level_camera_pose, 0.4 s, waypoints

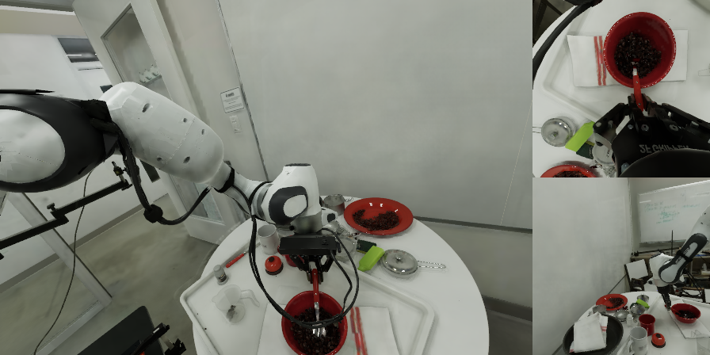R 11 526 422, -6 98 -20, -96 0 27, 17. Camera 615, -10 39 92, 97 25 0
R503631355494598480404500527017

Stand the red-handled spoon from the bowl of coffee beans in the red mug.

R503620358494598480404500528001
